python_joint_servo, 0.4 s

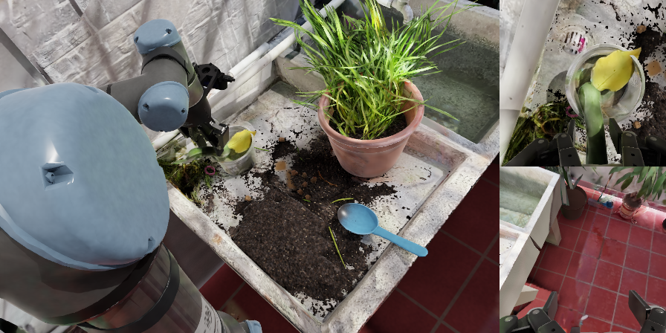R joints -72 -53 -112 -78 81 16, 368 -371 413, 47 -2 -88, -1 -100 2, 88. L joints -56 -96 -117 -56 90 36, 469 459 104, 0 0 -100, -4 -100 0, 45. Camera 80 -2 753, 45 42 -79, 44 -87 -22
right.servo_j([-1.251, -0.917, -1.961, -1.369, 1.405, 0.273])
right.gripper.move(0.088)
left.servo_j([-0.984, -1.680, -2.046, -0.982, 1.573, 0.620])
left.gripper.move(0.045)

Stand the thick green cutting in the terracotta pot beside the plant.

left.servo_j([-0.986, -1.694, -2.059, -0.956, 1.573, 0.620])
left.gripper.move(0.046)
